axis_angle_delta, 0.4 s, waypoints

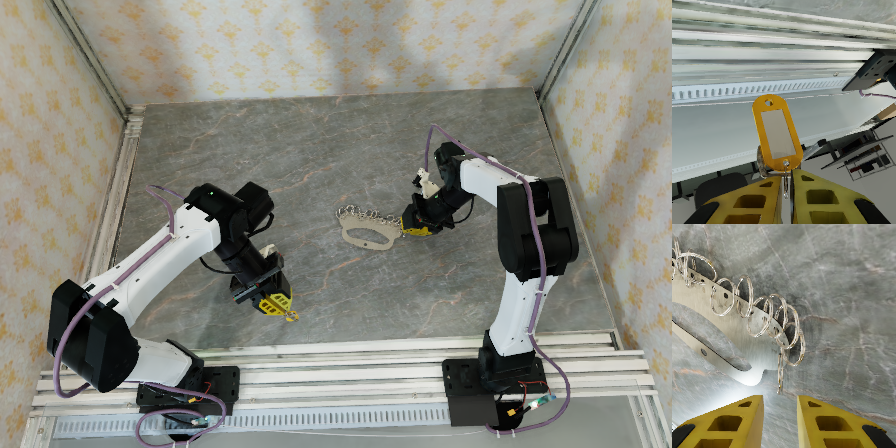R 324 -169 35, -7 52 -85, 0 -86 -52, 15. L 100 99 183, -48 -50 -72, 36 -86 36, 3. Camera -170 -3 975, 48 0 -88, -3 -100 -2

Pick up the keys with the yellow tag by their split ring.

right position: 0.4 0.2 -0.3; rotation: -0.23 -0.86 -0.45 2.7; gripper: 1.5
left position: 0.0 0.0 -0.1; rotation: 0.81 0.17 -0.56 0.2; gripper: 0.0
